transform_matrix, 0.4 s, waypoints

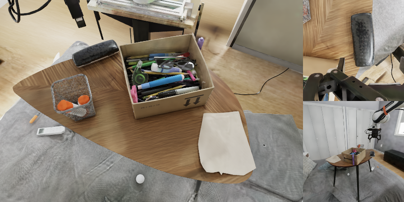R 564 -5 166, 5 4 -100, -78 -63 -7, 88. Camera 941 319 552, -42 -12 -90, -28 96 0
matrix: 0.628 -0.777 0.054 0.564 -0.779 -0.626 0.042 -0.005 0.001 -0.068 -0.998 0.166; gripper: 0.088

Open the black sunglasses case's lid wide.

matrix: 0.691 -0.720 0.059 0.565 -0.723 -0.689 0.060 0.005 -0.003 -0.084 -0.996 0.068
